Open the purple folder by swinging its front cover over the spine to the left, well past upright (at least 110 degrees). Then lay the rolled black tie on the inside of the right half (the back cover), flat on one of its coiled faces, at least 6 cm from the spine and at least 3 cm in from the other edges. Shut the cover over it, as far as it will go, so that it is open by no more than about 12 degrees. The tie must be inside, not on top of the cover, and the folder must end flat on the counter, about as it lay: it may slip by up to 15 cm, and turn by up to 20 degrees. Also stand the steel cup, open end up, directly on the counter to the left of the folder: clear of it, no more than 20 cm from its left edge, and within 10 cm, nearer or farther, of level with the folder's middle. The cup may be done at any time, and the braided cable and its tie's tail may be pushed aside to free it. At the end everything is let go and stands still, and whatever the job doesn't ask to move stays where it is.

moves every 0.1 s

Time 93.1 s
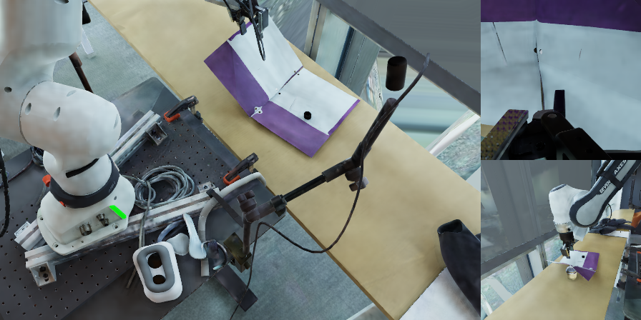C559 R507699482518597486425523562060e443571406

R471493517500499493500
R472502517500500495500
R479507513499501496500
R489516508499502497500
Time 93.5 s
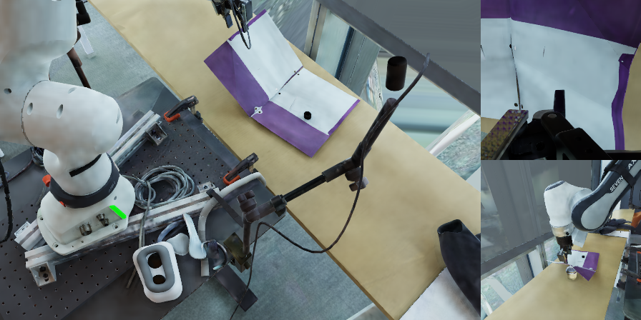C559 R497699488521597487425525561060e438571408

R498523504499502497500
R504526503499502497500
R507521503500502497500
R508518503
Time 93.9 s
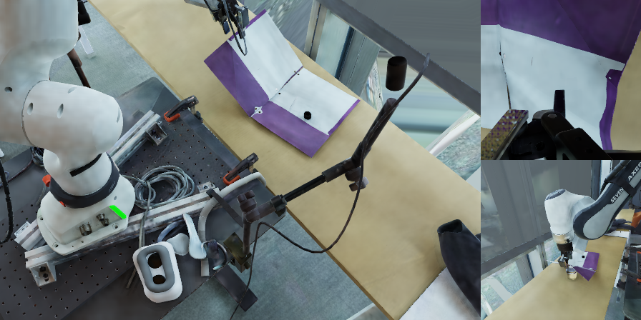C559 R496705488522597486425525561060e438573410

R509514503
R510512502
R510511502
R511511502
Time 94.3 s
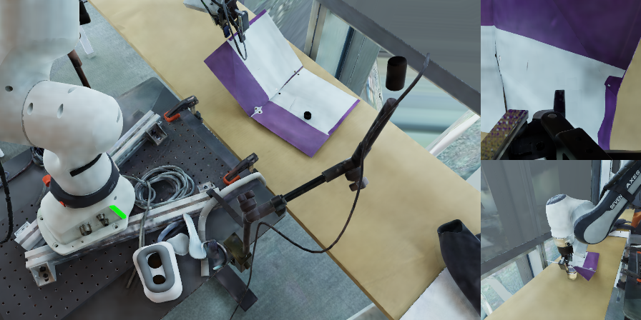C559 R496708487522597487425526561060e438575411

R511512501
R511512501
R510509502
R510506502
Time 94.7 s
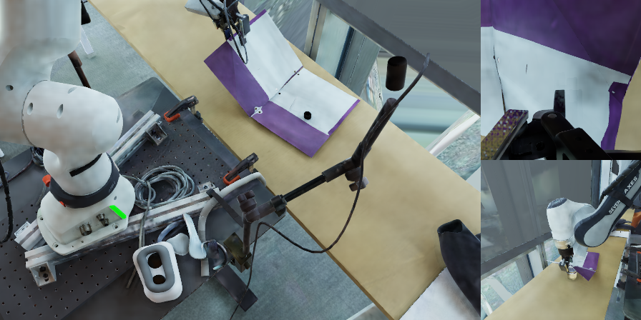C559 R497711487522597487425526561060e439577412

R509504503
R508502503
R508502503
R508502502
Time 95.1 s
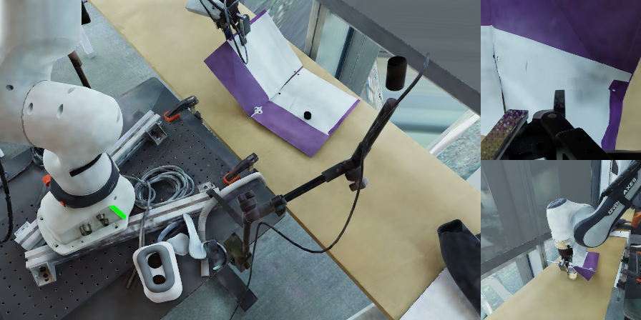C559 R497711487522597487426526562060e439577412

R507502502
R506502501
R503501501
hold
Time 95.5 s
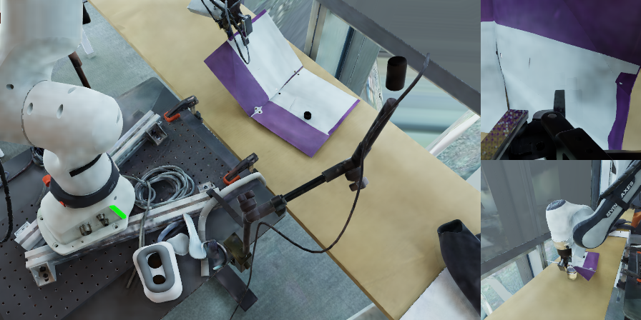C559 R499712488524596487427527562060e439578413

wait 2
R499499498
R499499498
R499499498
R499499498
R499499498
R499499498
R499499498
R499499498
R499499498
R499499498
R499499498
R499499498
R499499498
R499499498
R506498492
R513496485500499501500
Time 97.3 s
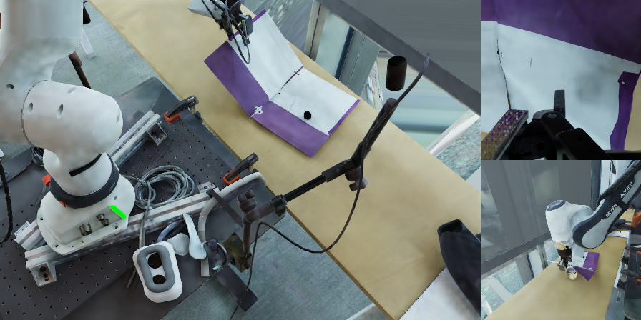C559 R500712487524596486427527562060e440578412

R523484478503498504500
R530471474507498507500
R538461469512497511500
R540456466515497514500
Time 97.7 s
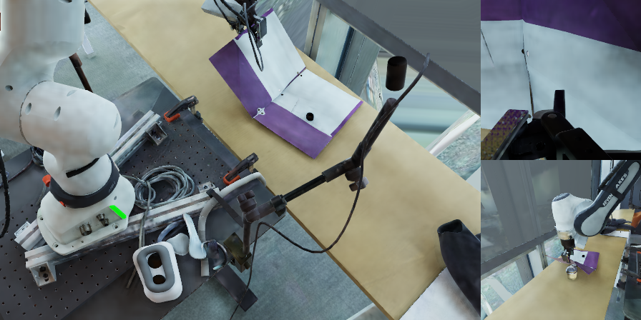C559 R511706479519598489425522563060e445573407

R537463466516497514500
R532470469515497512500
R527478473514497510500
R514488485511497507500
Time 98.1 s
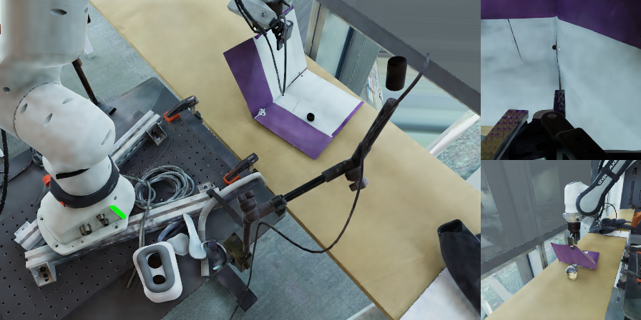C559 R523696468507600500423506564060e454565394

R516492487512497508500
R520493486514498509500
R526493483515498510500
R534495477516498511500
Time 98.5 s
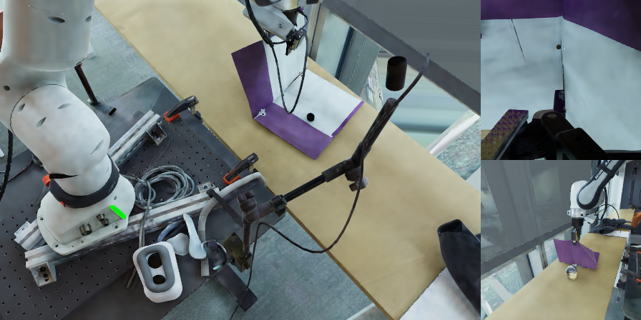C559 R530695462498599510423492563060e460564388

R536498475517497512500
R531500479516497511500
R531506483515497511500
R532512486514498510500
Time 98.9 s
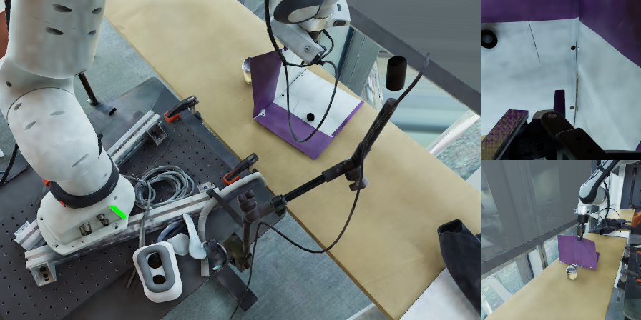C559 R538694452488597521423477560060e467564380

R535519488514498510500
R537525488514498510500
R539530488514498509500
R540532488513498509500
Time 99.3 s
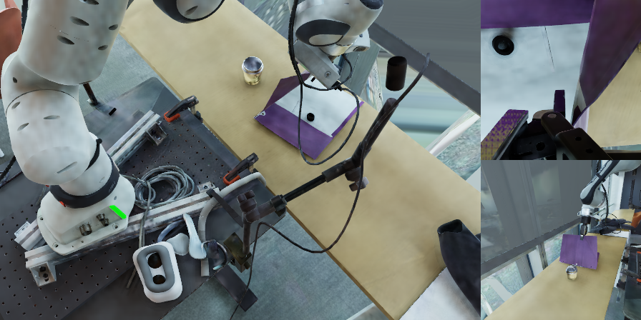C559 R547700443476592531425463555060e477571375

R531525496511499506500
R530527499511499506500
R529530500512499506500
R531534497513499507500
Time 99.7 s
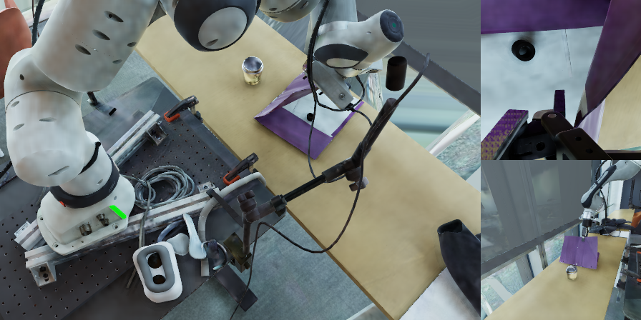C559 R553708439470588536427454551060e485580372

R528528498511499506500
R528533497512500506500
R528536499513499506500
R528540499513499507500
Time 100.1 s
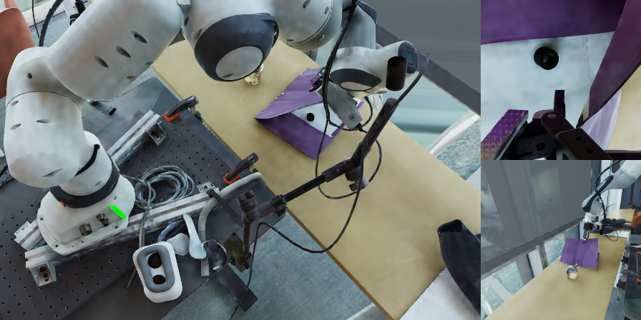C559 R558716434463583541430445546060e493591369

R528546499514500508500
R527550499514500508500
R523542503512500506500
R527535501511501504500
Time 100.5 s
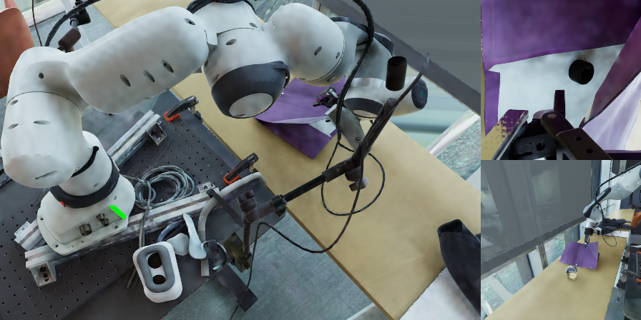C559 R561727431455577546435437542060e498606366

R531529498509501503500
R538515492507501500500
R542505485504501497500
R540483483499501491500
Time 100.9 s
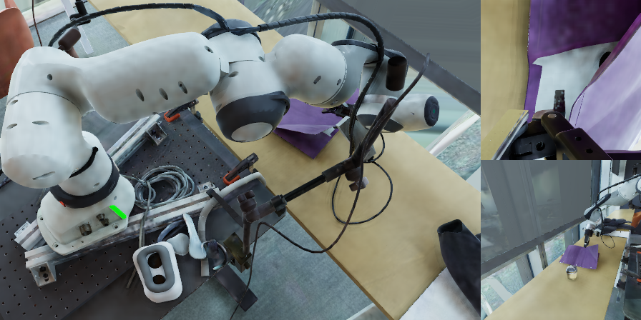C559 R569732427454574550436434539060e500619364

R535464483494500487500
R529447485490500485500
R525438485487500483500
R513454488489500487500
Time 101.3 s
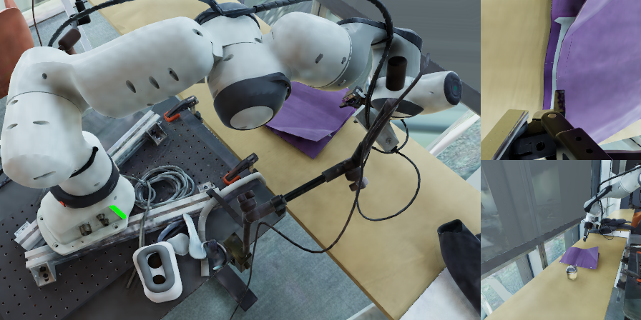C559 R579717424464582544428446542060e499610364

R503474491492501492500
R497495492496501496500
R497508492497502497500
R499512493498502498500
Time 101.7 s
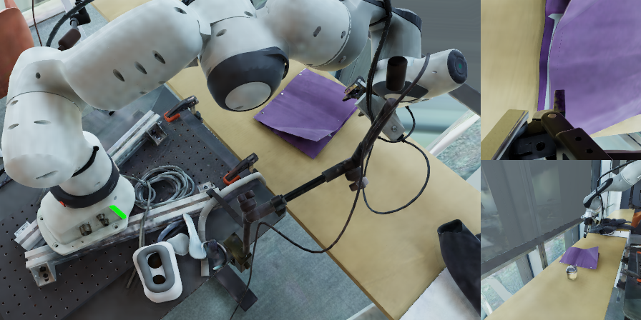C559 R579711422467585540426450544060e497601365

R501510495499502497500
R502504498
R503499500
R502496502
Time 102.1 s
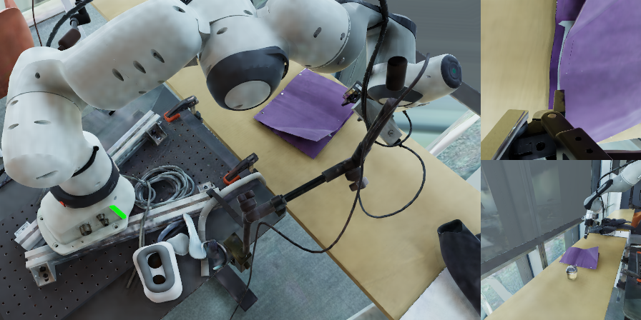C559 R579714421469586540426452546060e497600365

R502496502
R501498502
hold
R500502501
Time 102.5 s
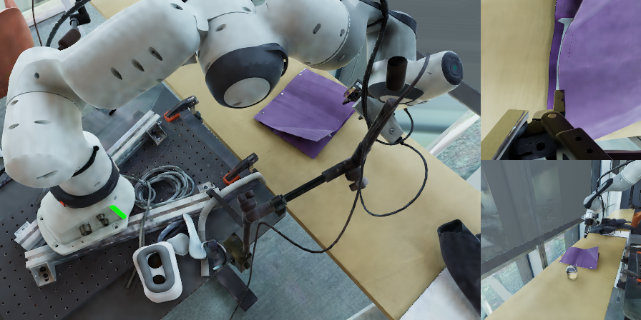C559 R579713421469587539425453546060e497599365

R500502501
R501501502
R501501502
R501501502
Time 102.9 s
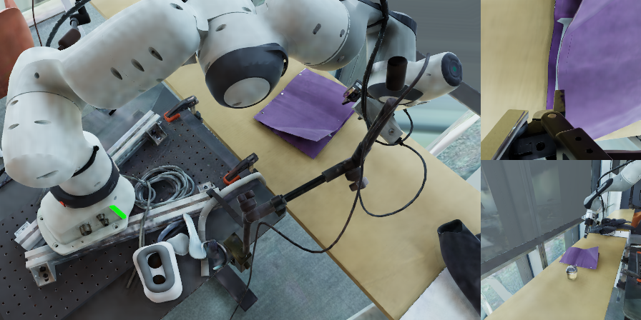C559 R579713421469586540425452546060e497599365

hold
hold
hold
hold
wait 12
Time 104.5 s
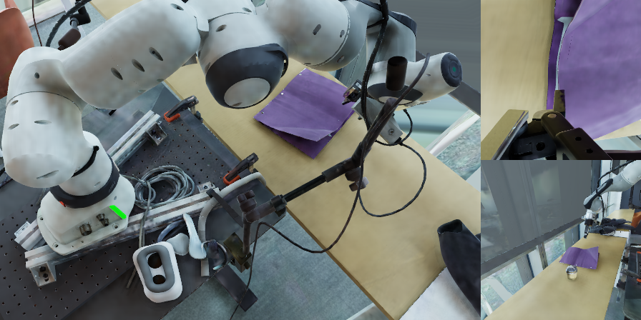C559 R579713422469586540425452546060e497600365

hold
hold
hold
hold
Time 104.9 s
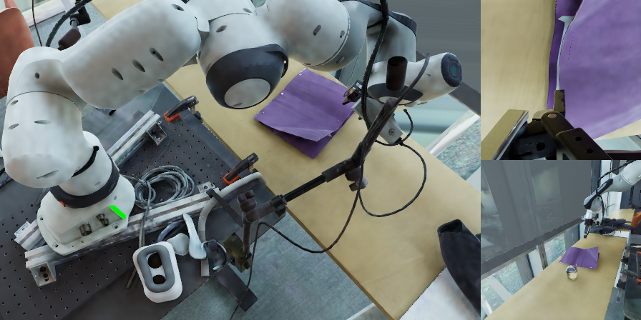C559 R580713422470586540425452546060e497600365

hold
hold
hold
hold
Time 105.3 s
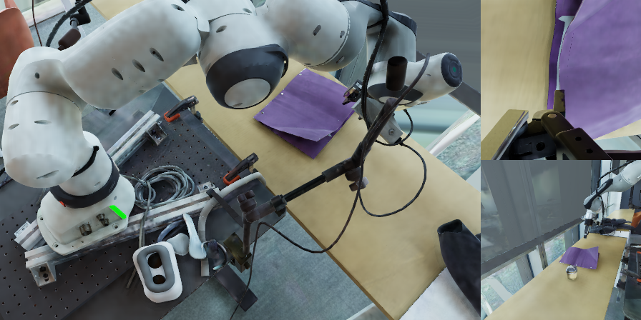C559 R580713422470586540425452546060e497600365

done
